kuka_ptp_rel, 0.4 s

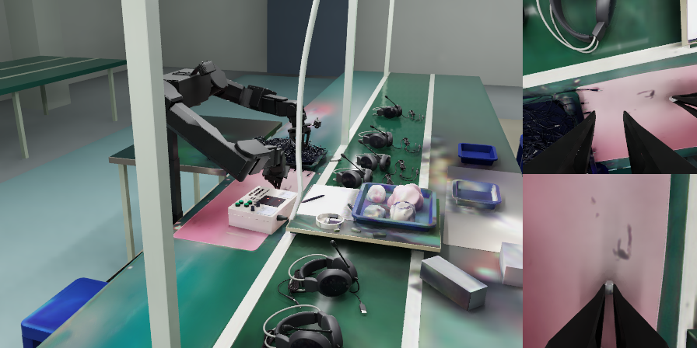R joints -60 4 97 -82 -59 11 55, 332 154 36, -4 39 -92, 100 8 -1, 11. L joints 30 -65 -39 114 66 28 -78, 380 353 158, 26 -5 -96, -17 -99 0, 40. Camera 954 -1725 812, -33 88 -34, 94 35 0

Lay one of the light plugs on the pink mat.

R: PTP_REL {A1 0.68, A2 -0.29, A3 0.27, A4 1.38, A5 0.76, A6 0.61, A7 -0.94}
R: GRIP(5.3)
L: GRIP(39.5)
